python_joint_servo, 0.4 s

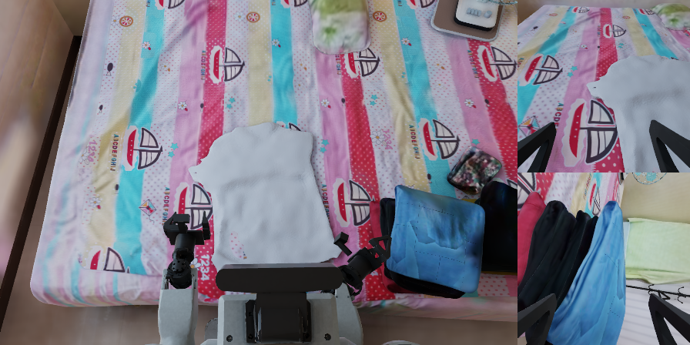R joints 38 5 4 132 95 -48 20, 338 -325 247, 64 -69 -33, 16 -29 94, 89. L joints -30 4 3 -125 5 27 1, 450 245 216, 93 -2 -37, -1 -100 2, 89. Camera 54 26 1418, 41 0 -91, -1 -100 -1
right.servo_j([0.668, 0.096, 0.064, 2.308, 1.654, -0.843, 0.349])
right.gripper.move(0.089)
left.servo_j([-0.526, 0.065, 0.047, -2.186, 0.090, 0.467, 0.015])
left.gripper.move(0.089)

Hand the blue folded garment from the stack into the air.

right.servo_j([0.728, 0.133, -0.003, 2.173, 1.372, -0.759, -0.151])
